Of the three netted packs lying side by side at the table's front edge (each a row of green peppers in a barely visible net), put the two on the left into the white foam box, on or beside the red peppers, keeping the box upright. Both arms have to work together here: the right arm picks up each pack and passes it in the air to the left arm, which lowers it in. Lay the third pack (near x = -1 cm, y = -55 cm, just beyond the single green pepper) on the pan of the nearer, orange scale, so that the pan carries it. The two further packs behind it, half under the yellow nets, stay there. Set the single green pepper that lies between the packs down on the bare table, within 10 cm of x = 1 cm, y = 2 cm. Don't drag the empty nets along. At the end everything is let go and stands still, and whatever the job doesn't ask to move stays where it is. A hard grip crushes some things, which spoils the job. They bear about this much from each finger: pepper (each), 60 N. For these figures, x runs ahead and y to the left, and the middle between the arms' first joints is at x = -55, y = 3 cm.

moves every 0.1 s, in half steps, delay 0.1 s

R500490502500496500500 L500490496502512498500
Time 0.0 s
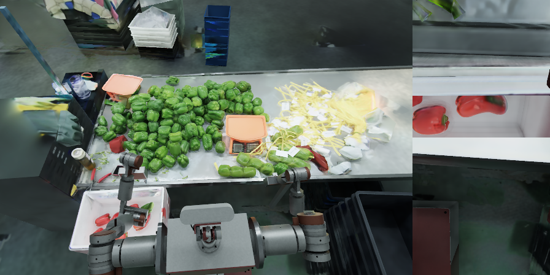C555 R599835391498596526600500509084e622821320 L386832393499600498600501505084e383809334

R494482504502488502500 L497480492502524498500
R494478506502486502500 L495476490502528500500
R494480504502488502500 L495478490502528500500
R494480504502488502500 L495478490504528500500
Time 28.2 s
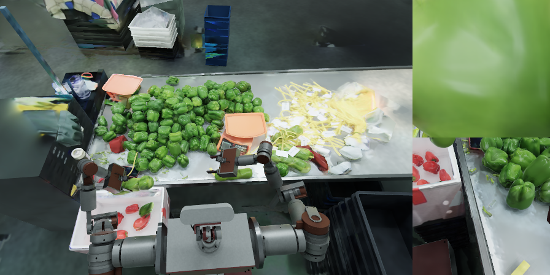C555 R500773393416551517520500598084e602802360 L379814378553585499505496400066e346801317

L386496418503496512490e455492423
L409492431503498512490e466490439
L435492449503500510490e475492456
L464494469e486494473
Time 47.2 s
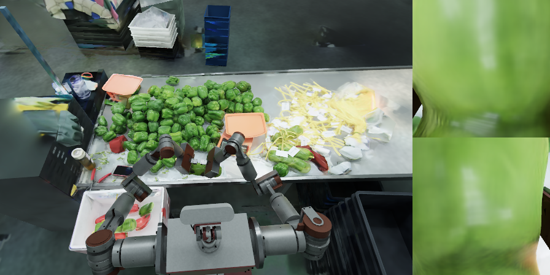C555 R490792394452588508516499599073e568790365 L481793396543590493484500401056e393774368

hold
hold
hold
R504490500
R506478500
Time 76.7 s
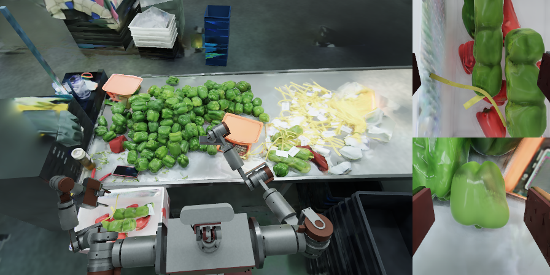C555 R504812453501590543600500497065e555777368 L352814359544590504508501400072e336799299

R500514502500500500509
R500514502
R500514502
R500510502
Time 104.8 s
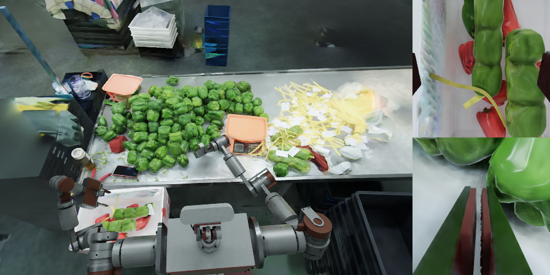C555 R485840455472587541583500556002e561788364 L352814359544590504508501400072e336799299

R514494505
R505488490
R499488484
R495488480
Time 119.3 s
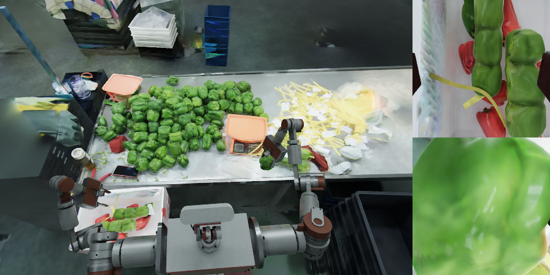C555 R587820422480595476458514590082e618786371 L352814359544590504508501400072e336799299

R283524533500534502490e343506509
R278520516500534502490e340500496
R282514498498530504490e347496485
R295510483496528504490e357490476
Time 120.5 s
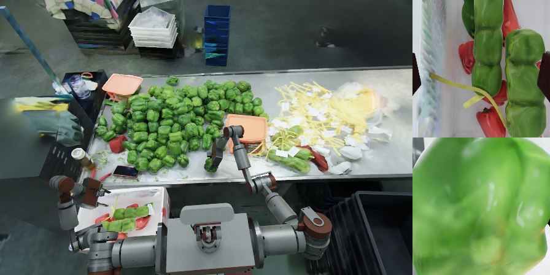C555 R502826422468593484503518598082e559784365 L352814359544590504508501400072e336799299

hold
R500508500
R500516500
R500518500
R500518500
R500520500
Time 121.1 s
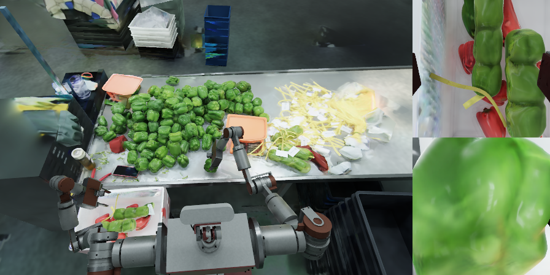C555 R501828422468593485503517598082e559784365 L352814359544590504508501400072e336799299

R500520500
R500518500
R500516500e514508503
R500512498e516508503
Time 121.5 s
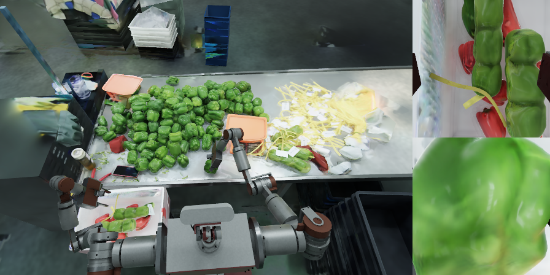C555 R501833422468593484503517598082e559785364 L352814359544590504508501400072e336799299

R502510500
R500506500500500500514
hold
hold
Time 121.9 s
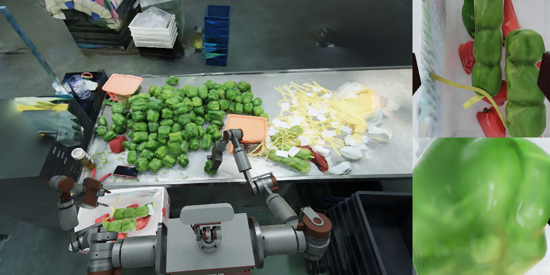C555 R502834422468594485503517598085e561786365 L352814359544590504508501400072e336799299

hold
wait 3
R500490502
R502480504
R502476506
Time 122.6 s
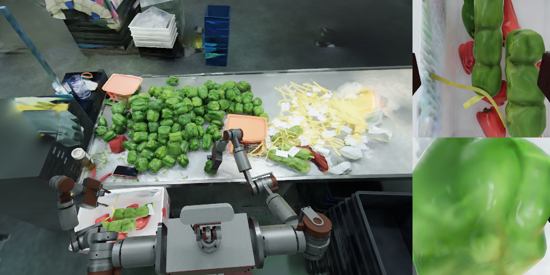C555 R502834422468594485503517598085e561786365 L353814359544590504508501400072e336799299

R500476504
R500476504
R500476504
R500474504
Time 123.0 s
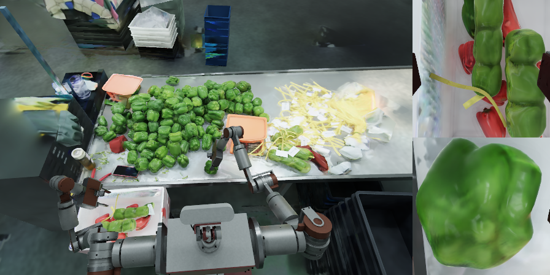C555 R502829423468594484503517598085e561784367 L353814359544590504508501400072e336799299

R502474502
R502474498
R502474498e509496509
R502476494e511498509
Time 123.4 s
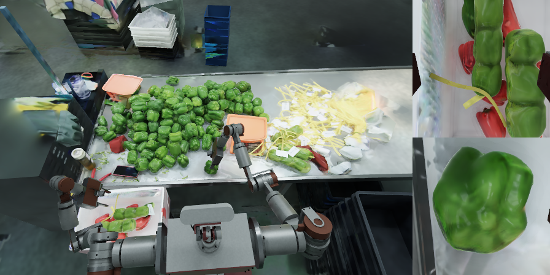C555 R502823423468594484503518598085e561782368 L353814359544590504508501400072e336799299

R507478492
R507478492
R505478492
R505480492
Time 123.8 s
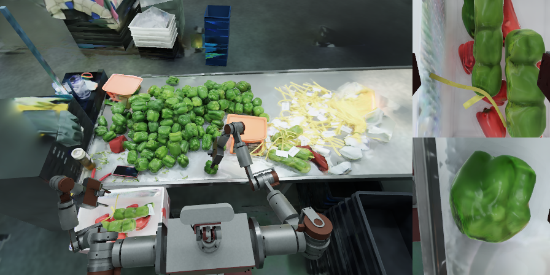C555 R503818421468594484503517598085e562781369 L353814359544590504508501400072e336799299

R505478490
R505478490
R507476492
R502486496
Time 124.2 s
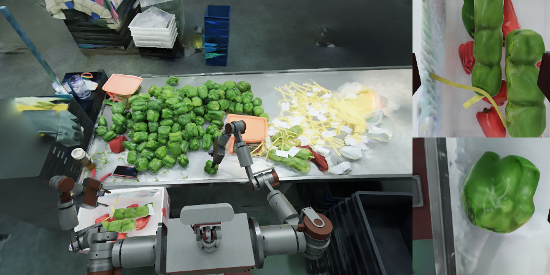C555 R504814419468594484503517598085e562781369 L353814359544590504508501400072e336799299

hold
hold
hold
R512502505502502502500e506506498
R540502523505504510500e524522496
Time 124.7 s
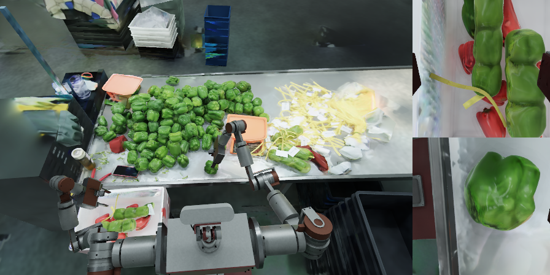C555 R505812419468593485503517598085e563782369 L353814359544590504508501400072e336799299

R587508544509506519500e551538494
R640516560513510521500e575552487
R696524566521518522500e596564477
R748532560527524516500e613572462
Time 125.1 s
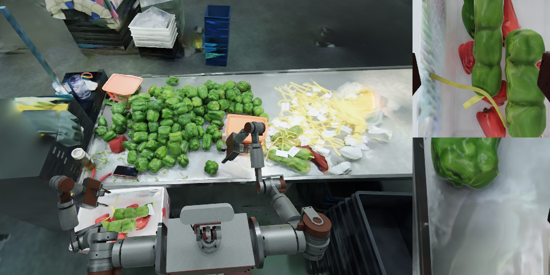C555 R527813430454589495506508599085e575790366 L353814359544590504508501400072e336799299

R786536539530528506500e620568452
R812532508530532494500e622562443
R825528475531532484500e623554435
R803514448526530476500e613542434
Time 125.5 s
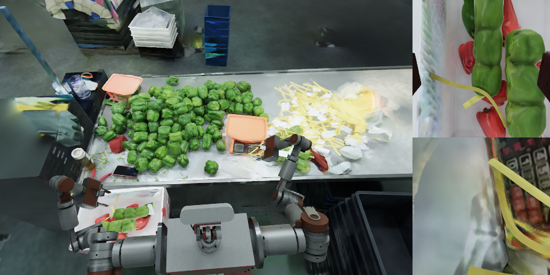C555 R589820436455585526526485595085e599803356 L353814359544590504508501400072e336799299

R762502433520526473500e598528441
R691492438514518477500e572516453
R615494456507512484500e542510469
R543498483502504494500e515504487
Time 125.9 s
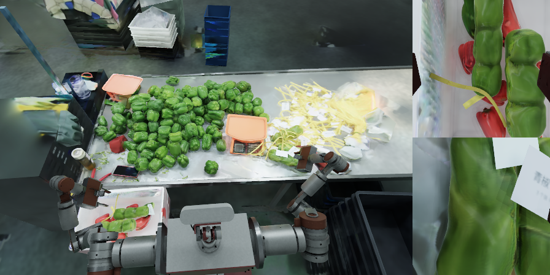C555 R637820424475587544536467587085e617809346 L353814359544590504508501400072e336799299

R508500497
hold
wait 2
R500510502500504500500
R502522504500508500500
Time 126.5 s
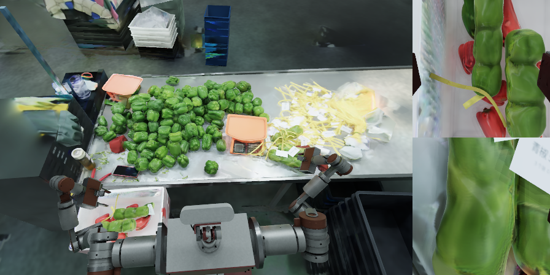C555 R640820422477587544537466586085e619810344 L353814359544590504508501400072e336799299

R502526504500510500500
R502524504500508500500
R502524504500506500500
R504524506
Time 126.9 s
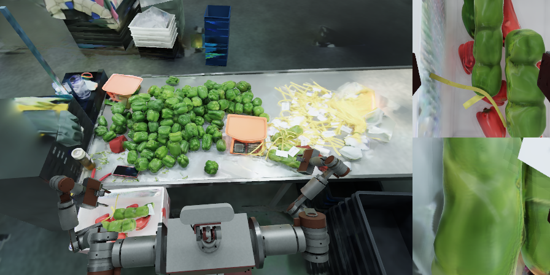C555 R641824423480587546542465584085e616812342 L353814359544590504508501400072e336799299

R504524506
R504524506
R504524506
R503524508
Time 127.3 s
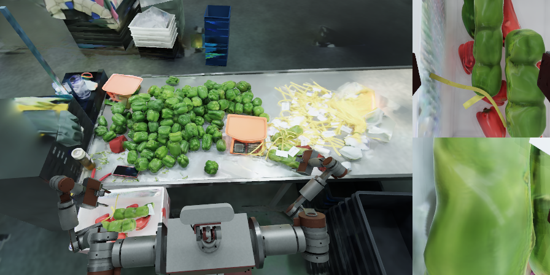C555 R642829425481587546543465583085e615813340 L353814359544590504508501400072e336799299

R504524506
R504522506
R504522506
R504524506
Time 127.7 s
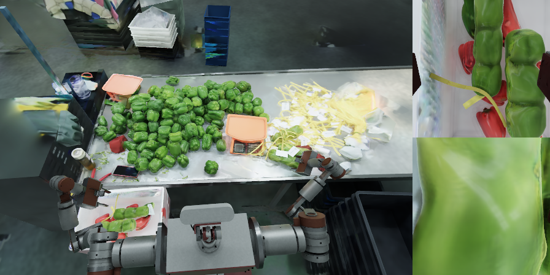C555 R643834427481586547543465583085e615814339 L353814359544590504508501400072e336799299

R502520504
R502514504
R502506502500502500460
R500502500500502500460
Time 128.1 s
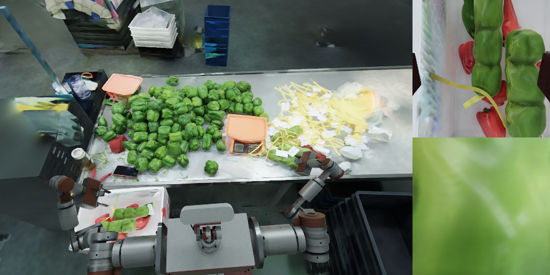C555 R643837428481586547543465583078e614814338 L353814359544590504508501400072e336799299

R500500500498500500460
R500500500498500500460
R500502498500500500460
R500502498500500500460
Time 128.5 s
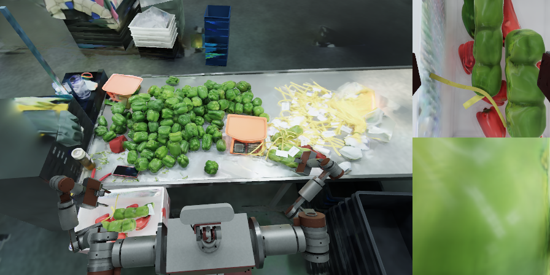C555 R643837428481587546543465583066e614814339 L353814359544590504508501400072e336799299

R500500500500500500460
R498492494
R497482486
R499484480
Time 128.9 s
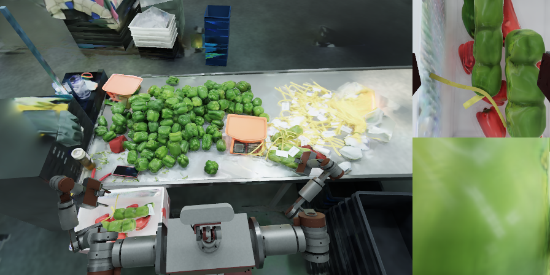C555 R643837426481587546543465583066e614814338 L353814359544590504508501400072e336799299

R502486478
R502488478
R502488476
R502486476
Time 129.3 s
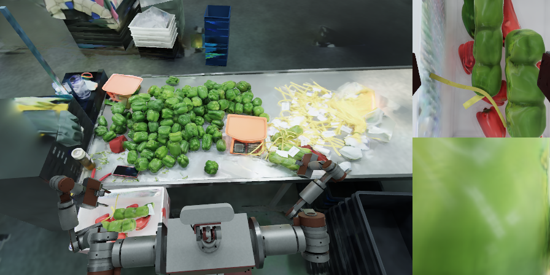C555 R643835421481587545543466584066e615815336 L353814359544590504508501400072e336799299

R502484478
R501482484
R501476488
R499474492
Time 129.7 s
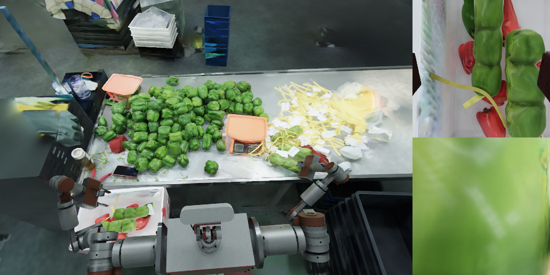C555 R643831417481587545543466584066e616815335 L353814359544590504508501400072e336799299

R498472496
R498472498
R498472500
R498472498
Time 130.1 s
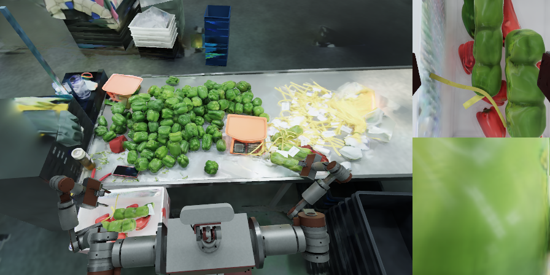C555 R643826416481587545543466584066e617814337 L353814359544590504508501400072e336799299

R500470498
R500472498
R500472500
R500482500
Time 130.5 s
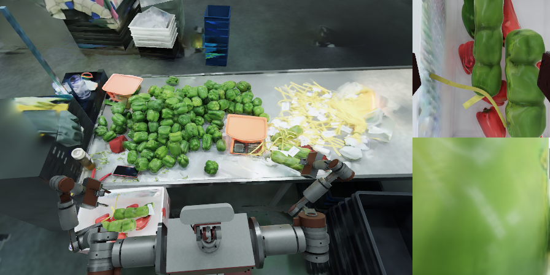C555 R643820415481587545543466584066e619812340 L353814359544590504508501400072e336799299

R500496500
hold
hold
R485482517e499490518
R450438555502498504490e496464558
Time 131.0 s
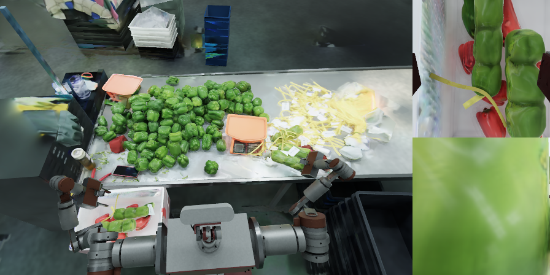C555 R642818416481587545543466584066e619810343 L353814359544590504508501400072e336799299

R418392586e493434596
R407362594e494412612
R423374573500500496490e495414596
R453416543e498438562
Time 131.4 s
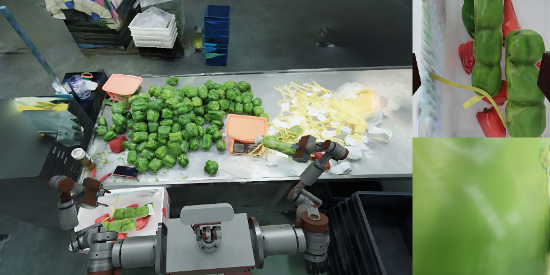C555 R626796432479587545543467584066e618799359 L353814359544590504508501400072e336799299

R483466517e500474524
R498492504
hold
hold
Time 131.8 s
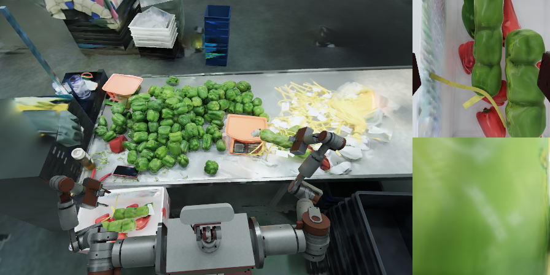C555 R622788436481587545543466584066e617792366 L353814359544590504508501400072e336799299

hold
R491502513e494496506
R470506550500504504490e473488516
R441514592499506508490e450478530
R409520624499506508490e429468537
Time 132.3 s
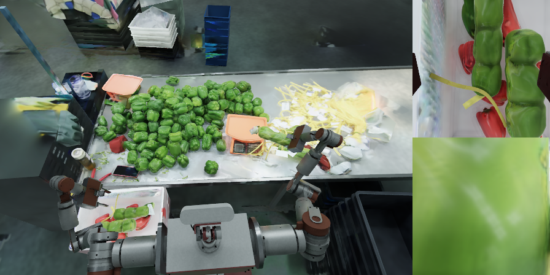C555 R618789443480587546546467582066e613790368 L353814359544590504508501400072e336799299

R384526634498506506490e417460540
R364530631e411454538
R357528614500500496490e412452530
R367526593502498494490e422456522
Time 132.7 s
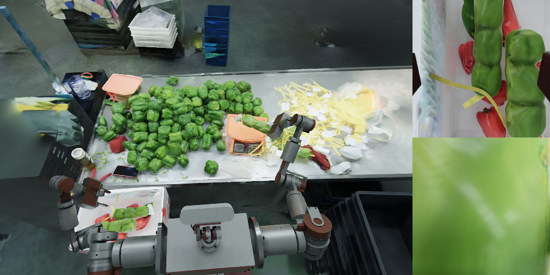C555 R593795471479587545550470581066e597782375 L353814359544590504508501400072e336799299

R391518566502498494490e441464516
R429508537502498496490e461476509
R473504512e484492503
R494500504
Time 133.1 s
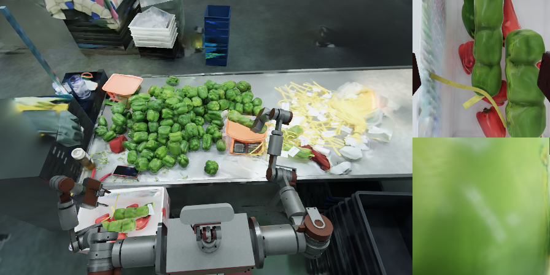C555 R574799483482587546548467581066e585775379 L353814359544590504508501400072e336799299

hold
hold
hold
R500510500
R500520500
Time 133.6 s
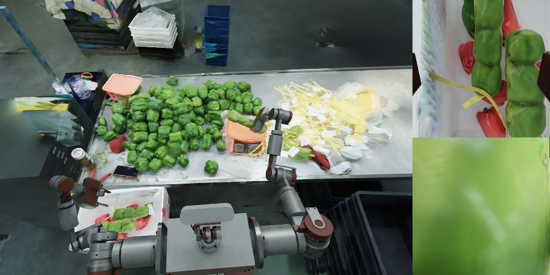C555 R574799484482587547548466581066e585775379 L353814359544590504508501400072e336799299

R500524500
R500524500
R500524498
R500526498
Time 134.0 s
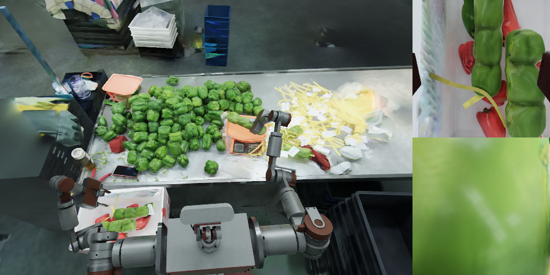C555 R574804484482587547548466581066e585778377 L353814359544590504508501400072e336799299

R500522500
R500518500
R498514500
R498510500
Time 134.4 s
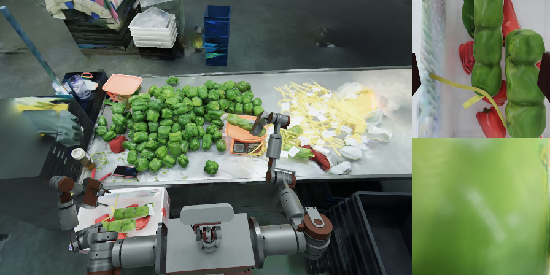C555 R574808484482587547548466581066e585780376 L353814359544590504508501400072e336799299

R500506500500500500519
R500502500500500500519
R500500500500500500513
hold
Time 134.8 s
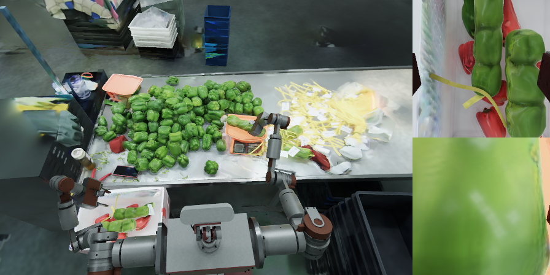C555 R574809484482587547548466581084e585780376 L353814359544590504508501400072e336799299

hold
hold
R498490498
R496480494
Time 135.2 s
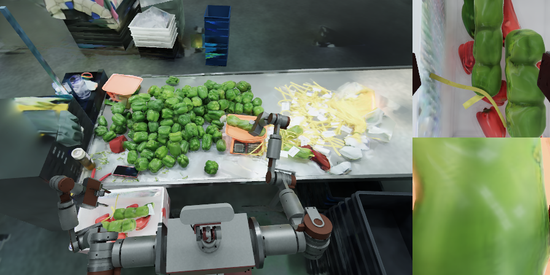C555 R574808484482586547548466581084e585780376 L353814359544590504508501400072e336799299

R497476492
R494476494
R494476494
R496476494
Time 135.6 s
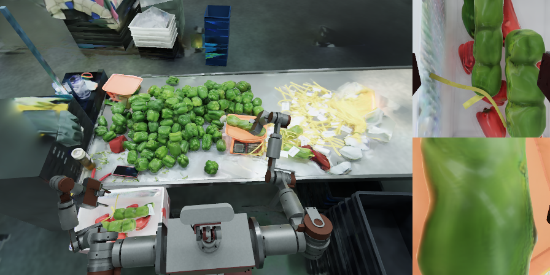C555 R573803482481586547548466581084e584779376 L353814359544590504508501400072e336799299

R495476492
R495476492
R496478494
R496478494
